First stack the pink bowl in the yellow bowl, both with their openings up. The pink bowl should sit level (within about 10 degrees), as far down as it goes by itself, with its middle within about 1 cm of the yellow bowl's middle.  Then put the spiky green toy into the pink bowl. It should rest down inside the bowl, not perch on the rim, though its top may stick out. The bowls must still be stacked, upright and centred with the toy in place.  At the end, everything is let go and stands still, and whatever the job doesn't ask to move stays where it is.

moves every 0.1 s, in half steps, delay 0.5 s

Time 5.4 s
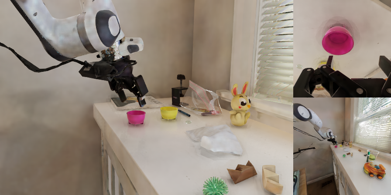C511 R489548449528591530429499570087e429450327

R506496504
R504498504
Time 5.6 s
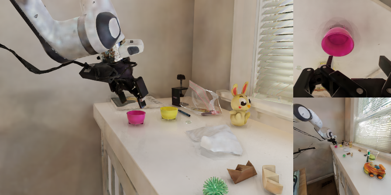C511 R489549450528591530429499570087e429451328

R502498504
hold
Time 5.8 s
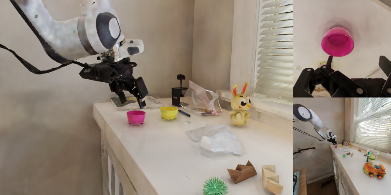C511 R489549450528591530429499570087e429451328

hold
hold
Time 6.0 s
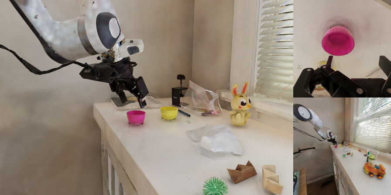C511 R490549450529591530429499571087e429451328

hold
hold
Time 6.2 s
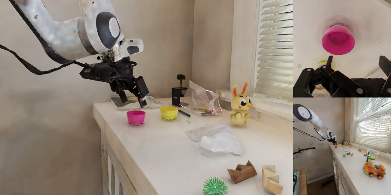C511 R490549450529591530429500571087e429451328

hold
hold
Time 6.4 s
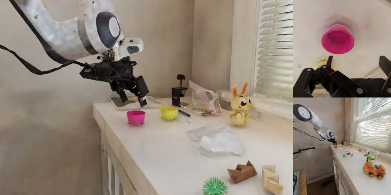C511 R490548450530591530429500571087e429451328

R503500480496500502500
R504500462494500506500
R505506448492500506500
R502510440491498509500
R494510438491496511500
R488506443491496511500
R483500451493496510500
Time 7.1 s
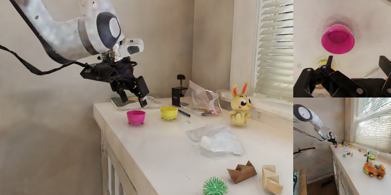C511 R491549450530591530430500571087e429451328

R477500459495496508500
R476504465497496508500
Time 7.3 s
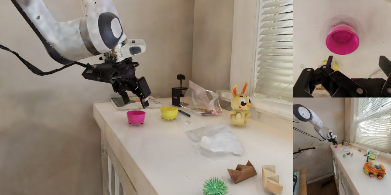C511 R492549448530591529430500572087e429451328

R476510469497496508500
R480512471497496508500
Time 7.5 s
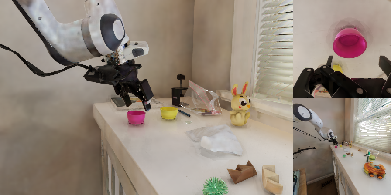C511 R494551446529592527431501572087e430451327

R482510475498496506500
R483506479498496506500
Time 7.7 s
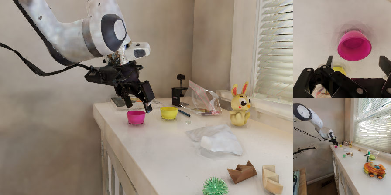C511 R494552444528592526431501572087e430450327

R485502481500496506500
R485498485500496506500
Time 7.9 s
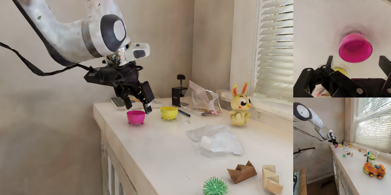C511 R494552443528593525431501572087e430450326

R487496485500496506500
R487496485500496506500
